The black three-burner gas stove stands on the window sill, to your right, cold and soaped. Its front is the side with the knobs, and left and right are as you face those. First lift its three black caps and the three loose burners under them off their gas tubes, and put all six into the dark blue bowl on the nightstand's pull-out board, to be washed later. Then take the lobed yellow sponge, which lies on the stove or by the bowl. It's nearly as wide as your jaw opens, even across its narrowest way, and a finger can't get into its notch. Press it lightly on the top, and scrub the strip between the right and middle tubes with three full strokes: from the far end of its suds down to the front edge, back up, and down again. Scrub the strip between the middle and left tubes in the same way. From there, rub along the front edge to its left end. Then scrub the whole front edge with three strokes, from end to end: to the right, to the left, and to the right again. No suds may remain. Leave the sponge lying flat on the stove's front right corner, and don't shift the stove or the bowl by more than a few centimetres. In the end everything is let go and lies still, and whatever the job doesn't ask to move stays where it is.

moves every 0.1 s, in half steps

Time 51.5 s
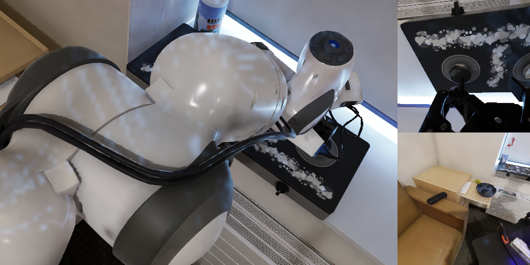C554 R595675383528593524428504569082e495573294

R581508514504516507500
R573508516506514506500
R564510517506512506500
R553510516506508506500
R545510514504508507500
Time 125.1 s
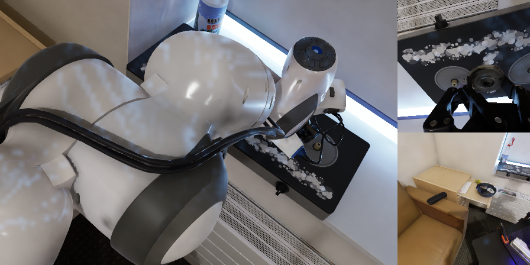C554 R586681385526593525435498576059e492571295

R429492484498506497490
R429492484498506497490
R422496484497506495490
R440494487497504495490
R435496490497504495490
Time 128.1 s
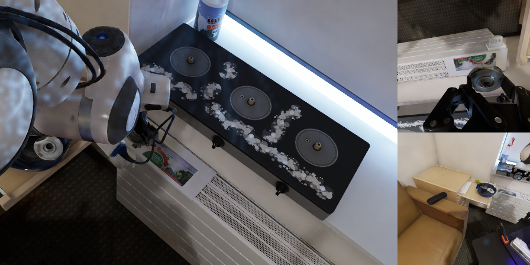C554 R499691378520596519433500574059e455550291

R431496511
R446494514
R442494514503502496490
R438494516
R429494517503502498490
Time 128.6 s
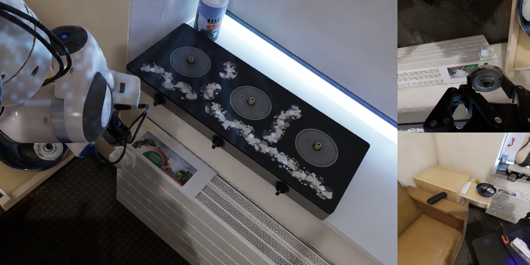C554 R483693377520596517432500574059e448549290

R445492517
R443492516
R440492515503502496490
R429494517
R445494517
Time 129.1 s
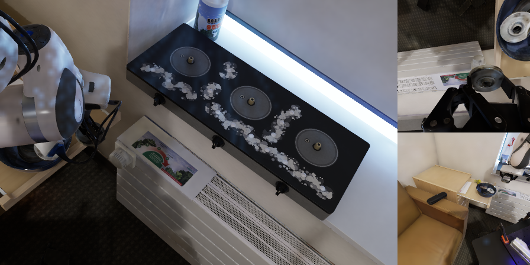C554 R468695376518597517432500573059e443548290

R441494517501502497490
R438496516
R429496517
R443494518
R439496518501502497490
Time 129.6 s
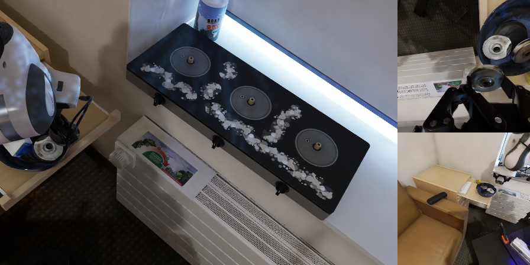C554 R456696376517597517431499573059e439548289

R436498517
R426502519499502498490
R440502520
R437510522
R436516524503506496490
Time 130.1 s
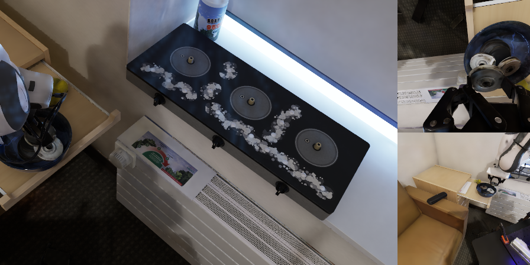C554 R441697374515597516430499572059e434549289

R432522526502506495490
R439524530502504495490
R450526533502504495490
R463526537502504495490
R472524541503504494490
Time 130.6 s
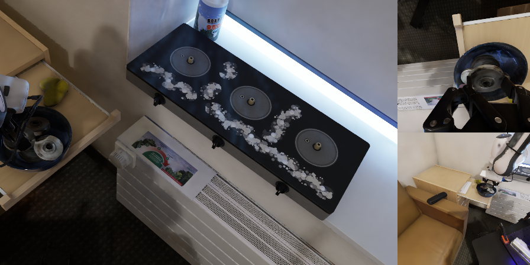C554 R430701372515598515430500572059e430550290

R477522540503504494490
R478518542504504495490
R479516541504504495490
R481514540504504495490
R481514540504504495490
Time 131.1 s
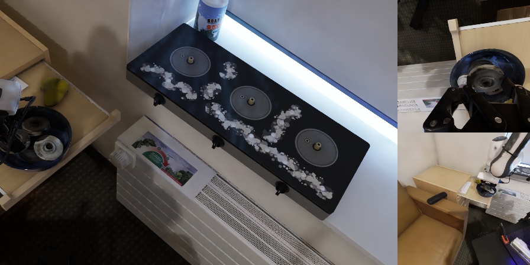C554 R427704372516598515430501572059e427552292

R479516541504504495490
R483514539505504497490
R488510541505504497490
R493508541505504497490
R493504541505504497490
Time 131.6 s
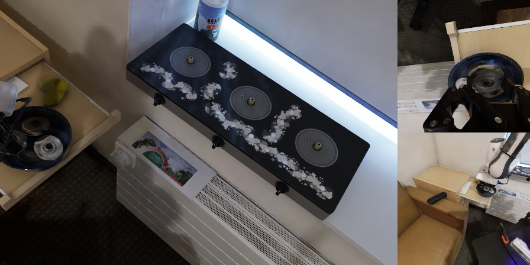C554 R425705372516598514430501572059e426553293

R493504541505504497490
R495504540505504497490
R494504535505504497490
R497504527
R500502516
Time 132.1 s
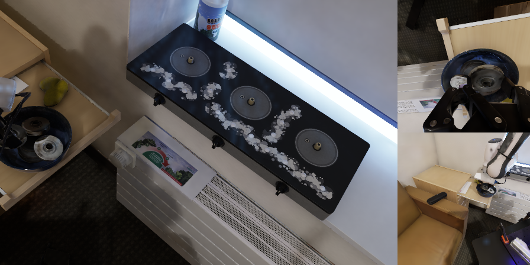C554 R424706377517597516432500573059e425555294

R502500508
R505496502
R505494497
R504494495
R502494495
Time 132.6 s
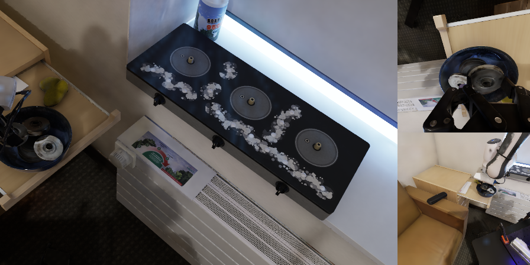C554 R425706378518597517432500573059e424556295

R501496493
R501496493
R501496493
R501496493
R501496493
R502496495
R502496495
R500496496
R501498497
hold
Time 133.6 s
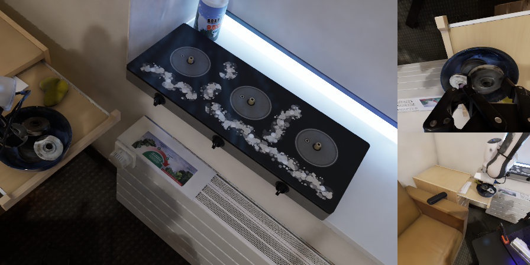C554 R425706377518597517432500573059e424555295

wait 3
R500518500
R500536500
R499550503
R498564505
R495566512
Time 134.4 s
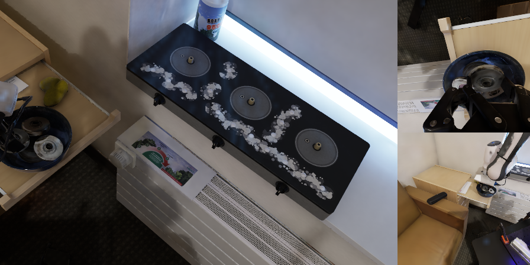C554 R425710375518597515432502573059e423557296

R494566515
R492552518
R489536522
R490526524
R488518523
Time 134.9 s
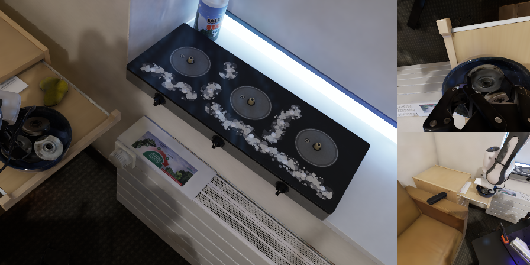C554 R426715375519597515432502573059e421560299

R489516522504500503514
R490518519504500503512
R491518517503500501512
R494516510501500502506
R497510506
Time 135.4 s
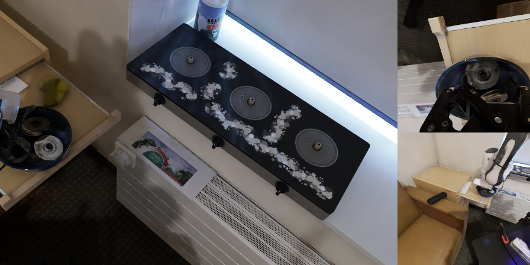C554 R424717377518597516431501573071e421562301

R499504503
hold
R502496499
R501496497
R500496496
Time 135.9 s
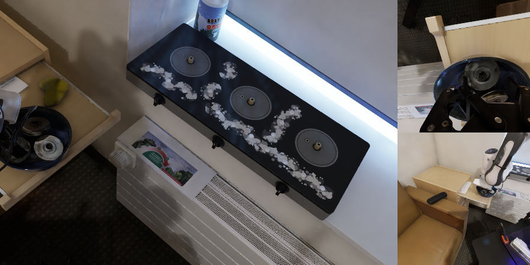C554 R425717378518597516432500573071e421563302

R500496496
R500468496
R501442497
R504406507500498500518
R510378513499494498518
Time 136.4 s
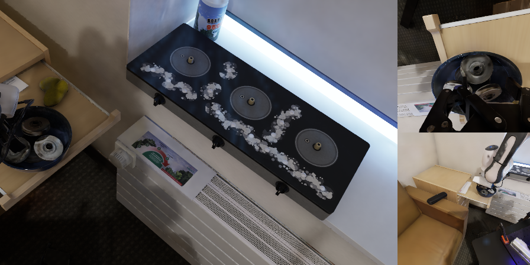C554 R424712380517597518432498573078e422560300

R515396523498478497516
R519426530500464496506
R522464543500454496500
R524492555502448495500
R522502572504444495500
